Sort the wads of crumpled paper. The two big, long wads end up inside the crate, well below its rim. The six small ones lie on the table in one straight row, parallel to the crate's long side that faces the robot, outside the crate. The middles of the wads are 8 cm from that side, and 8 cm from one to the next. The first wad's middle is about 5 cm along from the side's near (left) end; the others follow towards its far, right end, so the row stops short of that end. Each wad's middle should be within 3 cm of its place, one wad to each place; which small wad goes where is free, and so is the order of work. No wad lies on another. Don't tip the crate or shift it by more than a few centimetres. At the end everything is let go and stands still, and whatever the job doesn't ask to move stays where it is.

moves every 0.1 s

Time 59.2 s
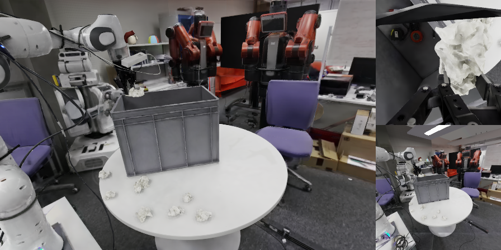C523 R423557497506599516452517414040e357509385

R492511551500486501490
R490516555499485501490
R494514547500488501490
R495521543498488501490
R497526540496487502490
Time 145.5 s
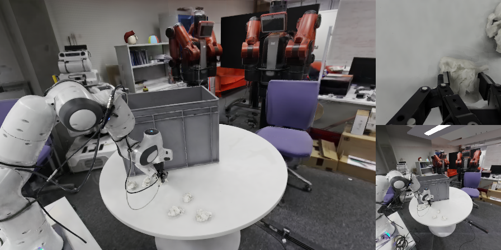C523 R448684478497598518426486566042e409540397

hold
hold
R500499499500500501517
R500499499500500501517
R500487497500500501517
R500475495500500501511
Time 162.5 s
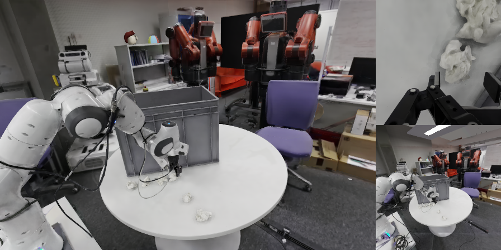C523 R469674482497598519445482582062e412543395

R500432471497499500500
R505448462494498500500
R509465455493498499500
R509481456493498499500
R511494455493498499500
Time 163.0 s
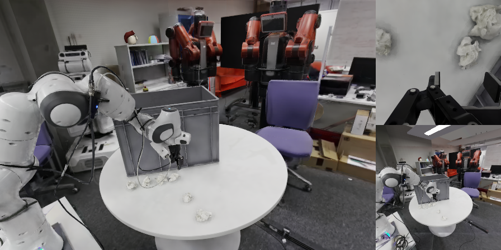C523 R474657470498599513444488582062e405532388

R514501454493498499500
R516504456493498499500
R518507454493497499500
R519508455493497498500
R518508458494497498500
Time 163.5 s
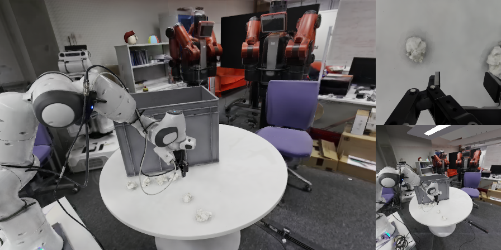C523 R479659456498600507443493582062e405531385

R513506469495498498500
R510507474496498499500
R509507477496498499500
R509507478497498499500
R509508480497499499500
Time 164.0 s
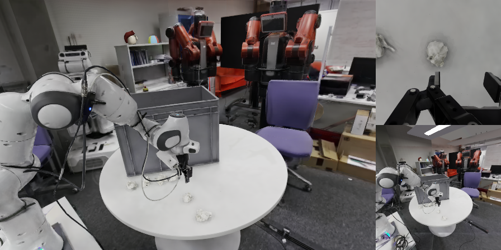C523 R484660446499600503442497581062e406531383

R508508482
R507508485
R506508487
R506508487498498499500
R506508487498498499500
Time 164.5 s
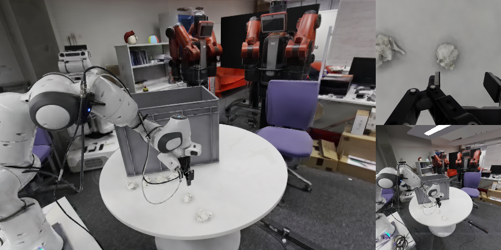C523 R485661442499600502442498581062e406531382

R506508489
R505507492
R504506494
R503506496
R503506496
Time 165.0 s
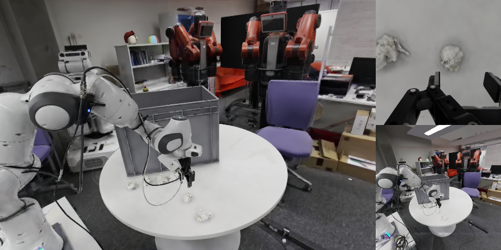C523 R486662440499600501441499581062e406532382

R503505497
R502504499
R502501501
R502500503
R502499504
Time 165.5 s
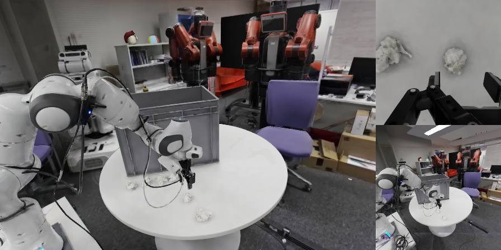C523 R486663439499600500440500580062e407532381

R502499504
R502499503
R502500502
R502500501
hold
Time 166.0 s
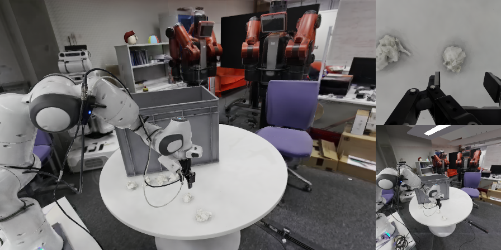C523 R486663440500600500440500580062e407532381

hold
hold
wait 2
R500507500500504500511
R500514499500507500511
R500529499500510500509
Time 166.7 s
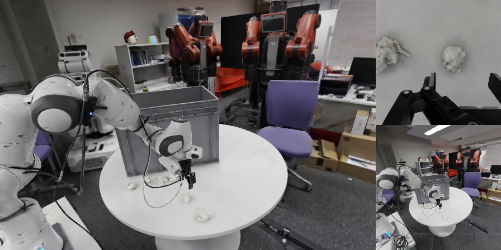C523 R487665440500600501444499583073e408534381

R501538498499510500500
R501541498499509500500
R501537500499506500500
R502529501499503500500
R503522501
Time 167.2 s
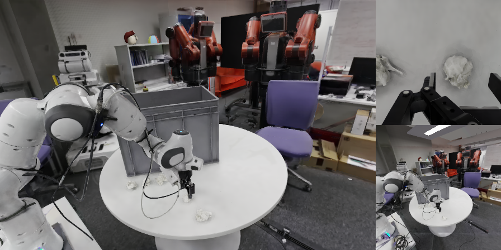C523 R486678439499600502452498588074e414540382

R503517500
R503513500
R503511499
R503510499
R503510499
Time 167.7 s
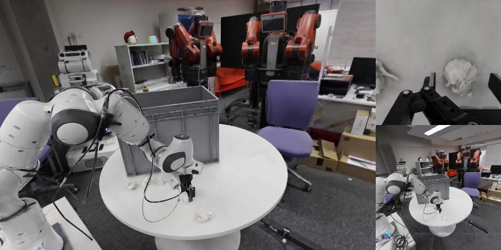C523 R486683439498600502452498588074e416543383

R502511499
R502509499
R502506499
R502503499
R502501499
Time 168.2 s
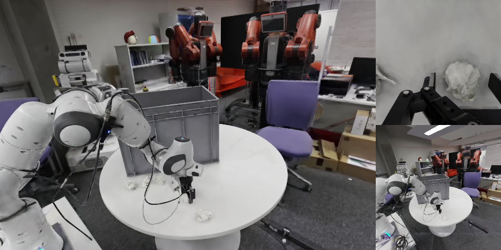C523 R486686440498600502452498588074e417545384

R502500499
hold
hold
hold
R500499498
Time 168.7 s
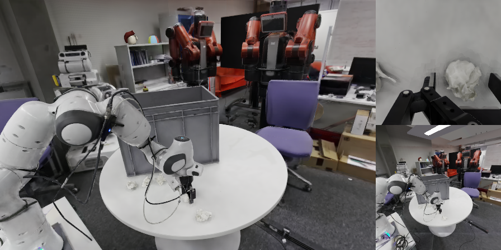C523 R487686440499600500452499588074e417545385

R500498498
R500498499
R499498499
R499498500
R499498500
R499498500
R498498500
R498499500
R498499500
R498500500
R498500499
R498500499
R498500499
R498500499
R498500499
R498500500
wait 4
R499499500500500500460
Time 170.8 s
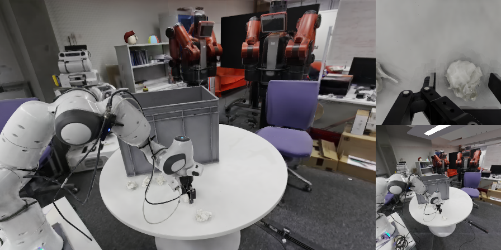C523 R487686439499600500452500588072e416545385

R500500500500500500460
R500500500500500500460
R500500500500500500460
R500500500500500500460
R500500500500500500460
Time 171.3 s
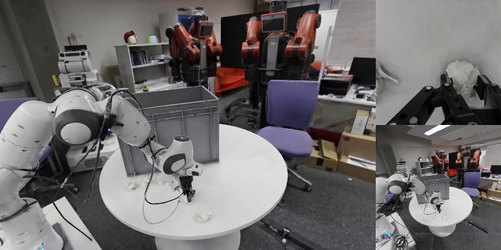C523 R487686439499600500452500588035e416544385

R500500500500500500466
R500500500500500500466
R500500500500500500466
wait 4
R500488500
R500476500
R500455502501501500490
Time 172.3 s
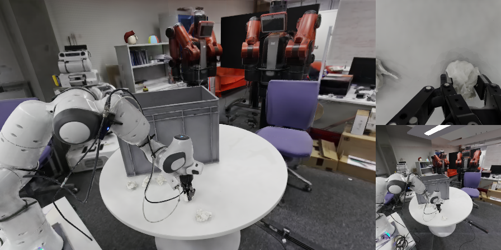C523 R487684440500600501452499588035e416544385

R498438501
R497434513501502501490
R496436524502503502490
R495456535504503502490
R496474542504504503490
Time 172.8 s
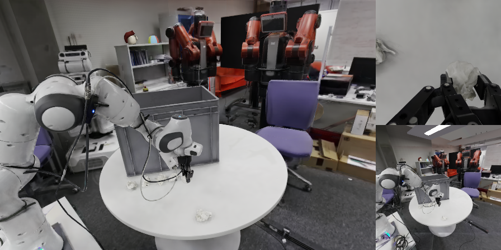C523 R487661449500600506456495589035e407533384

R500488544504504503490
R504498546504505503490
R506503550504506503490
R507507553504506503490
R508514554504506504490
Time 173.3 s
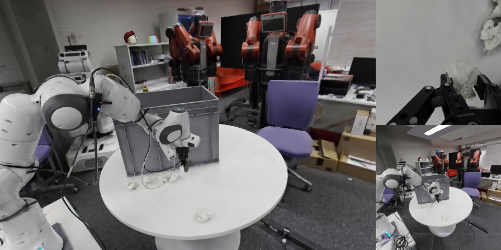C523 R485657465499599512459489591035e408535388

R509520553504506504490
R509523551504506504490
R510534542503506503490
R510543533502505503490
R511548526502504502490
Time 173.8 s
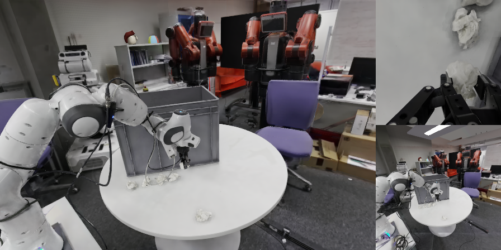C523 R484663479496599516464483592035e413543394

R513541519501504500490
R514537514501503499490
R514533511500503498490
R513530509500502498490
R513527508499502498490
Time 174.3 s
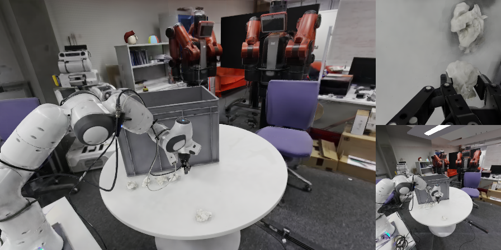C523 R484675482494598518466481592035e417551397

R513525507499502498490
R513522507499502497490
R513521506499502497490
R512521506499501497490
R512520506499501497490
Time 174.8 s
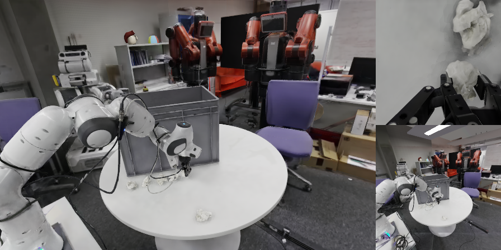C523 R484680483494598519466481592035e418554398

R512520506499501497490
R512517505499501497490
R511515505499501497490
R511512504499501497490
R511511504499501497490
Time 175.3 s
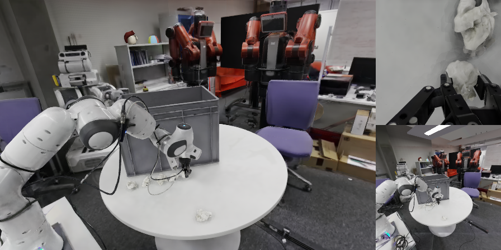C523 R484682484494598519466480592035e419556399

R511510504499501497490
R511510504499501497490
R509510503
R506508503
R504504502
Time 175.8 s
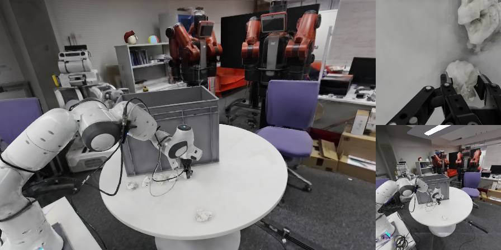C523 R487685484496598518466482592035e419558400

R502501501
R501498500
R500498499
R499499498
R498499498
R498499498
R498499498
R498499498
R498499498
R498499498
R498499498
R498499498
R498499498
R498499498
R498499498
R498499498
R499498498
R499498499
R499498499
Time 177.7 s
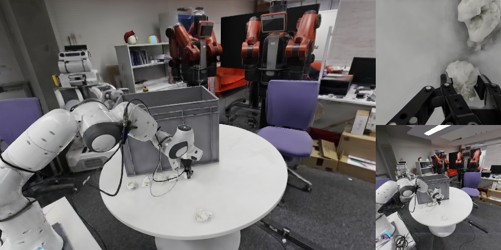C523 R487685485497598518467482593035e420559401

R499498499
hold
R500499499500500500517
R500499500500500500517
R500488498500500500517
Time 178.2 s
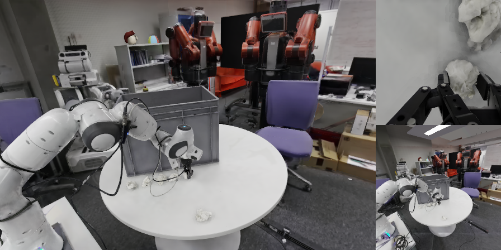C523 R487684484497598518467482593041e419559401

R501476496500500500510
R501455492
R499439489
R500433478499504502500
R500434468498507503500
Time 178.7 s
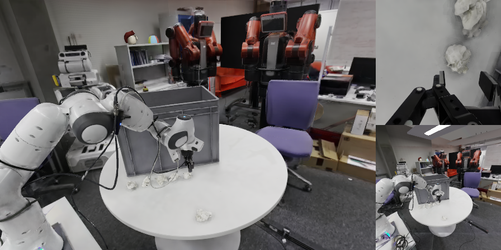C523 R490667480499598517468483593051e416549396

R502453459496511504500
R502471454496514504500
R502485455496515504500
R504496455496516503500
R505500456496516503500
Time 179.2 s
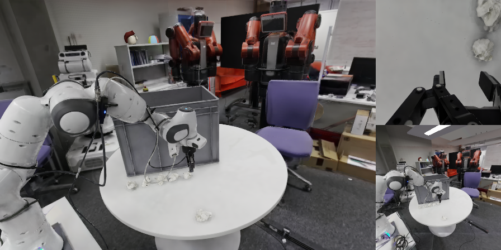C523 R493657462499599511486489598051e410538390

R506500457496516502500
R507500457497515502500
R508500458497514502500
R508500458497513501500
R508502459498512501500
